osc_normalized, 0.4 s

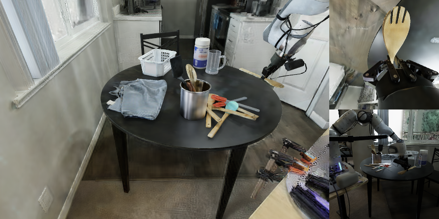R 542 -483 79, 36 -5 -93, 10 99 -1, 21. Camera 70 647 551, 65 -51 -56, -61 -79 1

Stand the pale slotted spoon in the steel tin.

[-0.001, 0.002, 0.005, -0.007, -0.007, -0.002, 1.00]
